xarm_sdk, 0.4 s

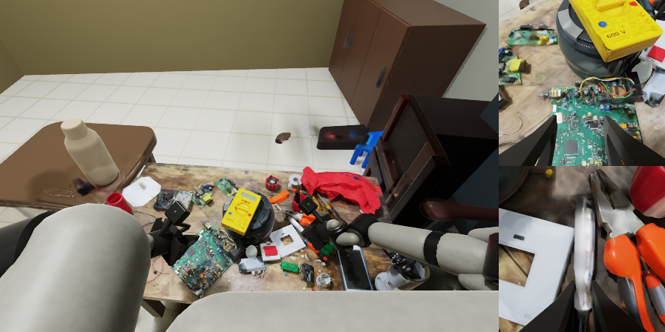R 467 -118 14, 40 39 -83, 65 -76 -5, 14. L 396 221 146, 58 -53 -62, -71 -70 -7, 39. Base. Camera 66 59 746, 69 1 -72, 0 -100 -1
right.set_servo_cartesian([466.6, -118.3, 13.7, -176.6, -33.9, 38.4])
right.set_gripper_position(132)
left.set_servo_cartesian([396.1, 221.5, 145.7, -173.2, -51.6, -51.0])
left.set_gripper_position(373)
base.move(0.0, 0.0, 0.0)

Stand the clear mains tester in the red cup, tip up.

right.set_servo_cartesian([468.6, -117.3, 15.1, -176.3, -34.4, 38.2])
right.set_gripper_position(0)
left.set_servo_cartesian([396.0, 221.4, 145.6, -173.4, -51.6, -51.0])
left.set_gripper_position(379)
